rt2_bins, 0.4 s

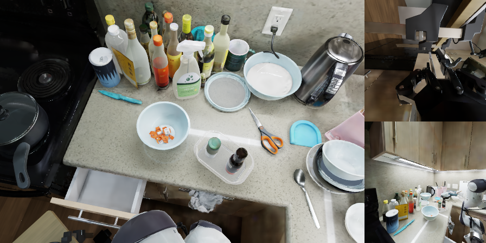R 230 78 -88, -37 93 0, -5 -2 100, 31. Camera 364 -84 805, 35 29 -89, 65 -76 1

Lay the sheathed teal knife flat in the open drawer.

0 148 108 155 124 121 137 159
